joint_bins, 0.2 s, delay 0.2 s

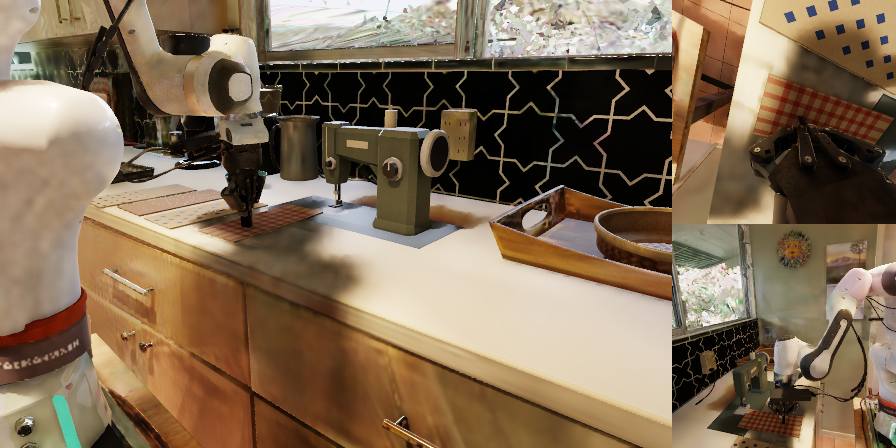R joints 32 1 -3 -144 0 150 92, 422 237 17, 4 4 -100, 90 44 5, 0. Camera -74 -563 293, 65 70 -29, 73 -68 0

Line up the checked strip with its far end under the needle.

129 134 128 133 107 126 147 0
